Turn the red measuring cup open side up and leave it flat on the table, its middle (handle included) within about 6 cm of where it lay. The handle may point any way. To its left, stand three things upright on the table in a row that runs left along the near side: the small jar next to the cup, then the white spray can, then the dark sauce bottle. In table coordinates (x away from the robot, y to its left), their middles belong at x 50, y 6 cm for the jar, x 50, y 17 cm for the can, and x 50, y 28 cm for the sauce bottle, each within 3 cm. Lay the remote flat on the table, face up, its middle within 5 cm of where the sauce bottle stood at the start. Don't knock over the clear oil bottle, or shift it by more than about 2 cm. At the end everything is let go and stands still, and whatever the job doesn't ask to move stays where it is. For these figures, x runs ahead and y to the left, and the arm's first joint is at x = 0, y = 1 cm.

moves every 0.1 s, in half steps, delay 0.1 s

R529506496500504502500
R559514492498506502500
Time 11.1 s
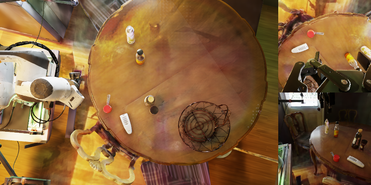C583 R434768286512599512497488599088e307687292

R569514492498508502500
R586522490497510504500
R596526492497512505500
R606528492495512505500
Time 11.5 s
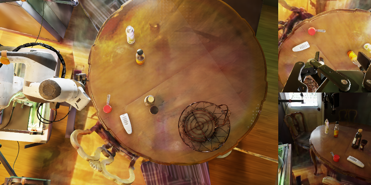C583 R441771285512599511500489599088e315685291

R591524495495510505500
R593526495495512505495
R596526492495512505495
R602528491495514505495
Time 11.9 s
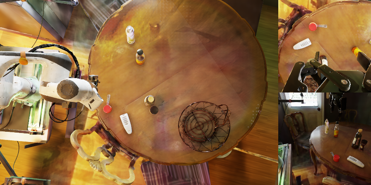C583 R453776284510599509505491599085e329683291

R588524490495512505500
R592528489495512505500
R597530488495512505500
R603532487493514505500
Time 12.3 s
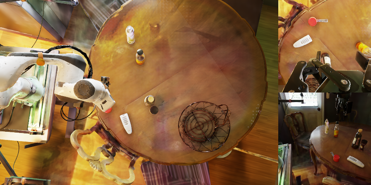C583 R464780283508599508511491599082e343683291

R588526488493510503500
R592530489493512505500
R594530489493512505500
R602534489493514505500
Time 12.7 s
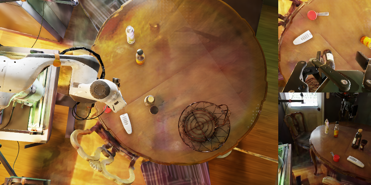C583 R475785282506600506516493598082e356685290

R588528490495510505500
R590532490495510505494
R592534491494512507494
R596534492494514507500
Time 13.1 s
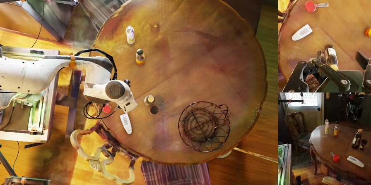C583 R487790281505600504522495598079e369689290

R581528495494512507500
R583532495494510507500
R585532493494512509500
R586532491494512509500
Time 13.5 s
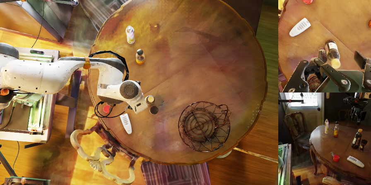C583 R499796280504600502527497596076e380695290

R581530493494512509500
R559520492494508507500
R551518492497504505500
R542514493497504504500
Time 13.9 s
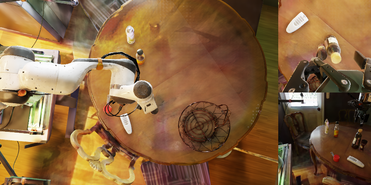C583 R508801280501600501531498595076e390703290

R536512493
R532512492
R528510494
R524508493
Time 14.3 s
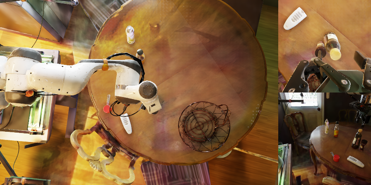C583 R513803280501600501532499595076e395707290

R522508492
R522508492
R520508492
R516504493
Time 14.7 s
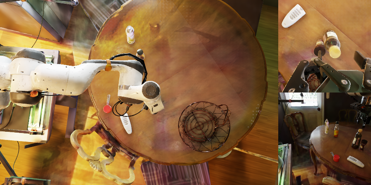C583 R516805280501600501532499595076e397710290

R510502492
R506498493
R504496493
R501496494
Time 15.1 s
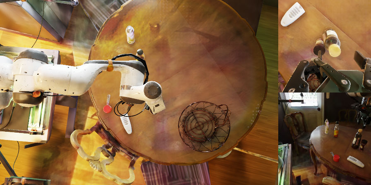C583 R517806279501600501532499595076e399711290

R501496494
R501498494
R501498494
hold
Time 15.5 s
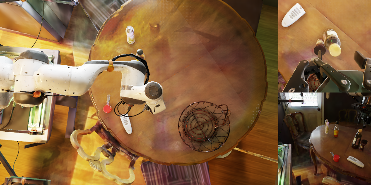C583 R517805279500600501533499595076e399712289

hold
hold
hold
hold
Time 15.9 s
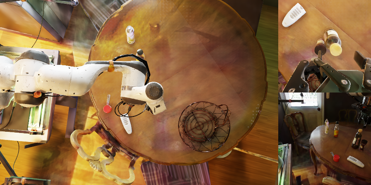C583 R517805278500600500533500594076e400713289

R502518500
R506532499
R508536500
R510538500
R513534499
R513528499
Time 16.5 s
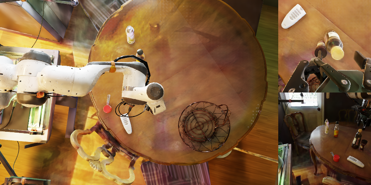C583 R517810278498600500533500594076e401714289

R513522499
R513518499
R511518498
R510518500
